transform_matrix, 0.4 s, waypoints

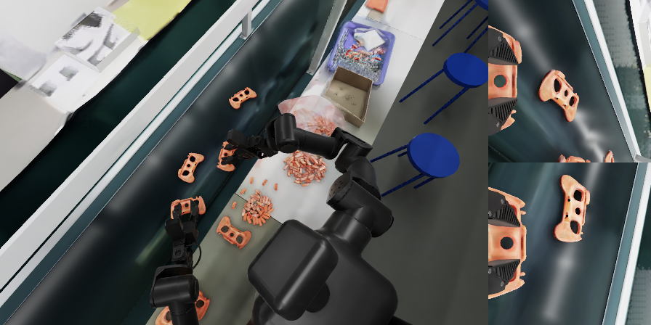R 479 -214 70, 57 31 -76, 48 -88 0, 43. L 448 64 75, 67 -46 -58, -57 -82 0, 42. Camera 164 23 1018, 22 -26 -94, -75 -66 0
right matrix: 0.665 0.483 0.570 0.479 0.367 -0.876 0.314 -0.214 0.651 0.000 -0.759 0.070; gripper: 0.043
left matrix: 0.478 -0.571 0.668 0.448 -0.333 -0.821 -0.464 0.064 0.813 -0.001 -0.582 0.075; gripper: 0.042

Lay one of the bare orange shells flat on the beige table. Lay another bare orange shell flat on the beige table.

right matrix: 0.664 0.483 0.571 0.479 0.367 -0.876 0.313 -0.214 0.651 0.001 -0.759 0.070; gripper: 0.028
left matrix: 0.559 -0.284 0.779 0.452 -0.167 -0.959 -0.230 0.043 0.812 -0.002 -0.583 0.076; gripper: 0.028
